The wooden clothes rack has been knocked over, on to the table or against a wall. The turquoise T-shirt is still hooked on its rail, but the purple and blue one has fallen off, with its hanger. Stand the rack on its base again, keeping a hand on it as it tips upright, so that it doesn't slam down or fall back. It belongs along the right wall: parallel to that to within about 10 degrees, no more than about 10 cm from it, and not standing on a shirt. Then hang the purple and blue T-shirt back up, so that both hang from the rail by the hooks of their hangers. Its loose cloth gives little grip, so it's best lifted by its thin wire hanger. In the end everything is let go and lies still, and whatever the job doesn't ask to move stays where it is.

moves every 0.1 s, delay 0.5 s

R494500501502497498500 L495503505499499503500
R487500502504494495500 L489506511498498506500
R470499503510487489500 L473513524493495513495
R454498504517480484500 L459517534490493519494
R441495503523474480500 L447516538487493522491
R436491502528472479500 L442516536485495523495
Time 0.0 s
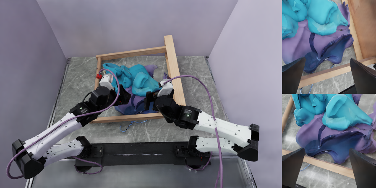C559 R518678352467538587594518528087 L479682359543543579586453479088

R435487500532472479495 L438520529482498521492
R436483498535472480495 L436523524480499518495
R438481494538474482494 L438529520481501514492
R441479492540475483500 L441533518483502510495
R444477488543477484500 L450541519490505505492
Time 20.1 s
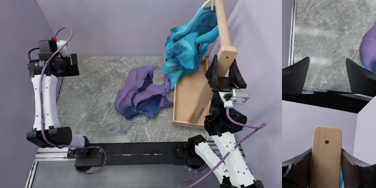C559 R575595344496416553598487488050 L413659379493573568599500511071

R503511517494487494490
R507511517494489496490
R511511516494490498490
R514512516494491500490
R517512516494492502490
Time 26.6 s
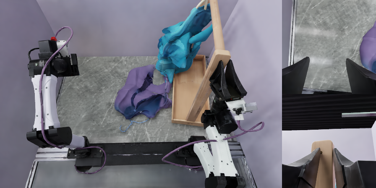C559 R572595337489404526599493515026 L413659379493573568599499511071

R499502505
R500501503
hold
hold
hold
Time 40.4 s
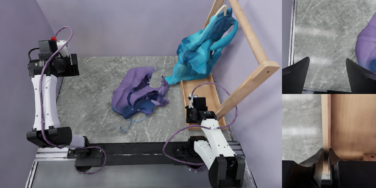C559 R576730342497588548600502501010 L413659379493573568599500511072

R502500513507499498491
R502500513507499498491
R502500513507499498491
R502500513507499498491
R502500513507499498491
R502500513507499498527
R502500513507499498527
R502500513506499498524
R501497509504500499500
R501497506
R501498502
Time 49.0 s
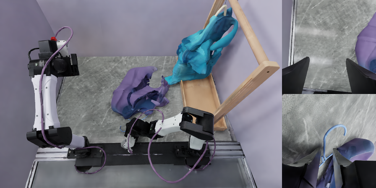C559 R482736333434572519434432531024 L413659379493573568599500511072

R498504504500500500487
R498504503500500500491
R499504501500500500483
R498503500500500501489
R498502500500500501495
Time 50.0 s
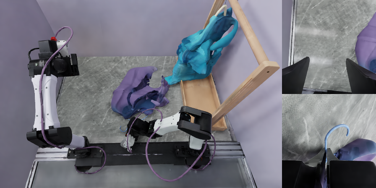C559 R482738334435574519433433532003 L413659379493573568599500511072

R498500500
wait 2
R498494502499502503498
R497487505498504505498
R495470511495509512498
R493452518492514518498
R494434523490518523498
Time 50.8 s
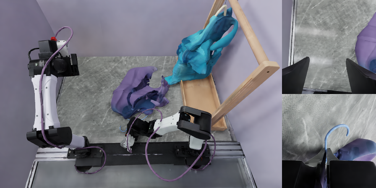C559 R482738334435573519433433532003 L413659379493573568599500511072

R494422525489520527498
R497416524490519528498
R500416523490519528498
R505418520489518527498
R507418518489517527498
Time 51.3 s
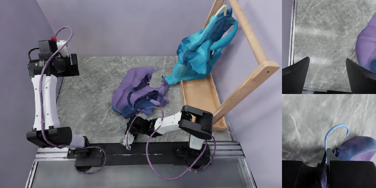C559 R481733337430568520443429542003 L413659379493573568599500511072

R509417518490516527498
R510415517491515528498
R511414517492515528498
R512412516492515528498
R512410516493515527498
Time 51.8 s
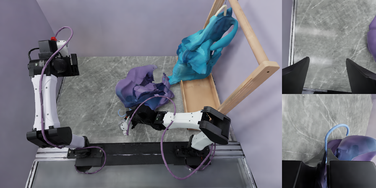C559 R481708346418549530478425562003 L413659379493573568599500511072

R513409517493515527498
R515409518493516527498
R516409519494517526498
R517408520494518526498
R518405521494519526498
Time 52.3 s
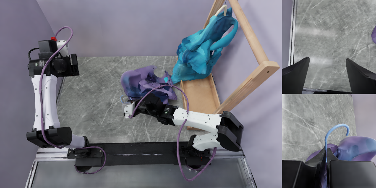C559 R484684352413530539510432573003 L413659379493573568599500511072

R518405524494521527498
R517408527494522526498
R521416533494525525498
R527422537494527524498
R542426541496531523498
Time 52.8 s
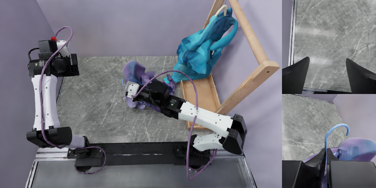C559 R485657359415512552539449576003 L413659379493573568599500511072

R553427542498534522498
R567432542501536520498
R575437540502537519498
R582446536503538516498
R586452531503538514498
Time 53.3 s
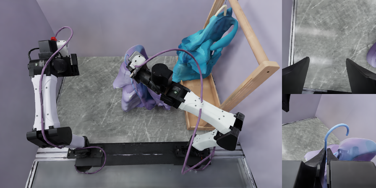C559 R489628373433497574572472564003 L413659379493573568599500511072

R589458524504538512498
R592461519504538510498
R595465511504539509498
R596467506504539508498
R597470497504539507498
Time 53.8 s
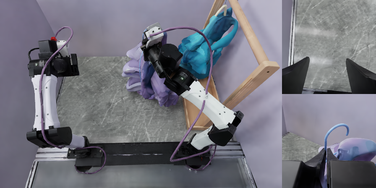C559 R510613389466489593594486532003 L413659379493573568599500511072

R597473491503539506498
R596475483503539505498
R596477477502539505498
R587480472501536504498
R579482468500534504498
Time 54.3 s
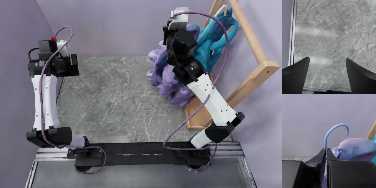C559 R545603399517485597598496482003 L413659379493573568599500511072

R558486469499526503498
R542491473498520501498
R524494479498512500498
R514496484498507499498
R509495487499504499498
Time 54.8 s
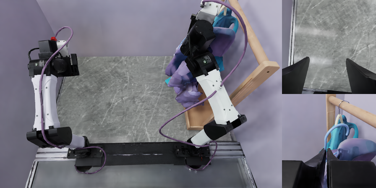C559 R574598396555485582583503445003 L413659379493573568599500511072

R507494488
R506494489
R506494489
R505494490
R505494490
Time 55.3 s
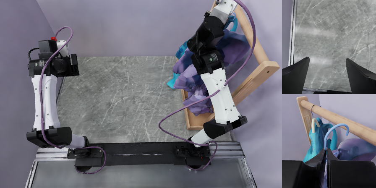C559 R583597392567487573574505433003 L413659379493573568599500511072

R504494491
R503494492
R502494494
R501497497
hold
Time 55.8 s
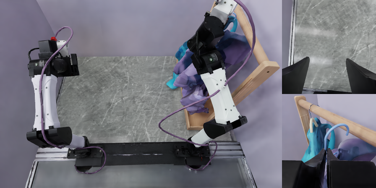C559 R583597392568488572573502431003 L413659379493573568599500511072

R499500502
R498500502
R498500502
R499500502
R499501502
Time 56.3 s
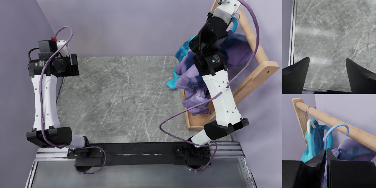C559 R585595389569487571572503431003 L413659379493573568599500511072

R499501502
R498501503
R498501503
R499501503
R499502503
R498502503
R498502503
R504503503
R510504502
R520505502
R527507501
R529508500498498500498
R527509497498497500498
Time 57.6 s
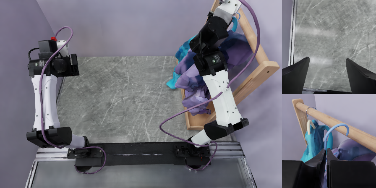C559 R585595389569487571572504431003 L413659379493573568599500511072

R520508496499496502498
R514510496499496504498
R509511497499496506498
R508512497500496508498
R507511496500497511498
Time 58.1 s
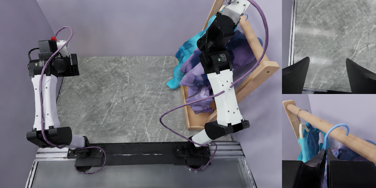C559 R596596390571487569570504429003 L413659379493573568599500511072

R506509494502498514498
R503507494501499511498
R500512498500500510498
R498516501498500509498
R499515500499501508498
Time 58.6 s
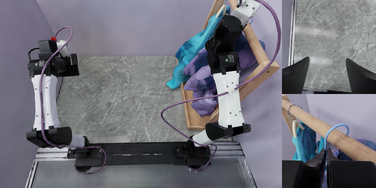C559 R601600391569493572572507431003 L413659379493573568599500511072

R498515500499501508498
R498516500498501507498
R498514500498500505498
R497511501498500503498
R498505500
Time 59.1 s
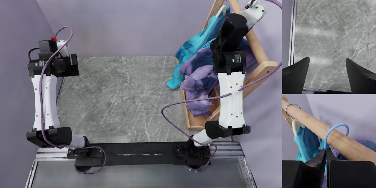C559 R602601389570499572571518432003 L413659379493573568599500511072

R499503499
R499503499
R500502500
R499502500
R499502500
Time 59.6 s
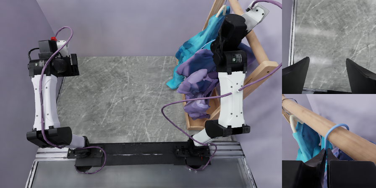C559 R602605389569504572570520432003 L413659379493573568599500511072

R499502500
hold
hold
hold
hold
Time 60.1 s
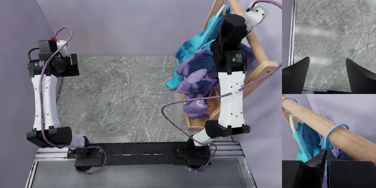C559 R602605389570504572570521431003 L413659379493573568599500511072

hold
hold
R499500500500499500517
R499500500500499500517
R499500500500499500515
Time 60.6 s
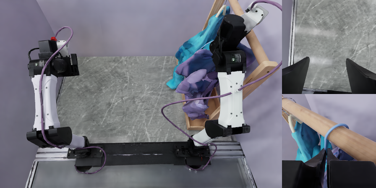C559 R602605389571504571569520430003 L413659379493573568599500511072

R502500499
R503500498
R504500498
R504500497
R500500495
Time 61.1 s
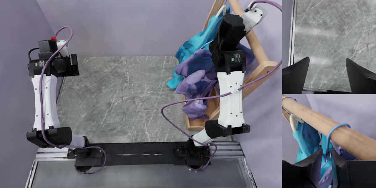C559 R601605390569504572570521431019 L413659379493573568599500511072

R496500492
R488500484500501500505
R480501476499501500505
R471500471500499497508
R469499469500498494500
R481500477499500494500
R480494481501499490500
R479492485501499488500
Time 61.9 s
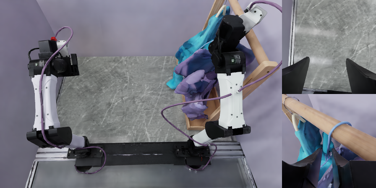C559 R597605387568503574571521433023 L413659379493573568599500511072

R475497488500497486500
R477492489501496487506
R485490489502499489506
R487490490501499490500
R488492492500499492500
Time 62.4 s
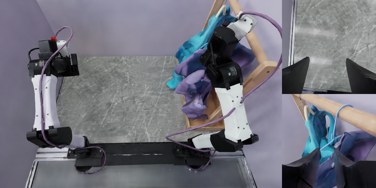C559 R583605378560497580579516441028 L413659379493573568599500511072

R490495494499499492500
R492498496499500493500
R492500497498500493500
R491499497498500493500
R491499497498499494500
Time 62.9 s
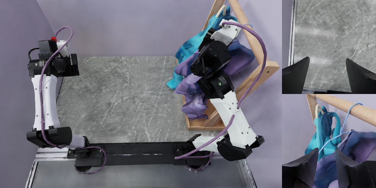C559 R576602374555488583584509446033 L413659379493573568599500511072

R492501498498499494500
R496501499498500495500
R498502499498501496500
R498502500497501496500
R497504501497501497500
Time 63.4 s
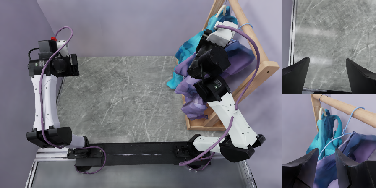C559 R572601373552484584585506448033 L413659379493573568599500511072

R497504502497500497500
R497504502497500497500
R497504503497500497500
R497504503498500498500
R497504503
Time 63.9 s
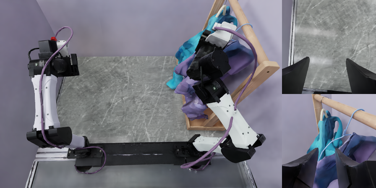C559 R572601372552483584585505448033 L413659379493573568599500511072

R498503503
R498502502
hold
hold
hold
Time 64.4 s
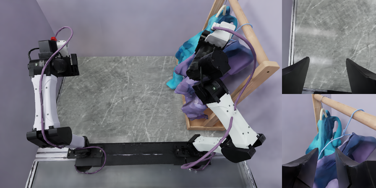C559 R572601372552483584585503448033 L413659379493573568599500511072

hold
hold
hold
hold
hold
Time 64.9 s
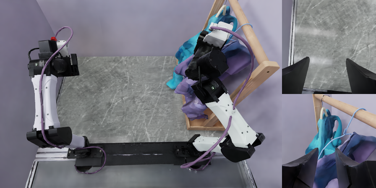C559 R572602372552483584585502448033 L413659379493573568599500511072

hold
hold
hold
hold
hold
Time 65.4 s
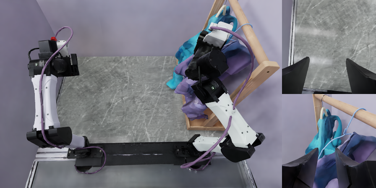C559 R571602372552483584585502448033 L413659379493573568599500511072

done
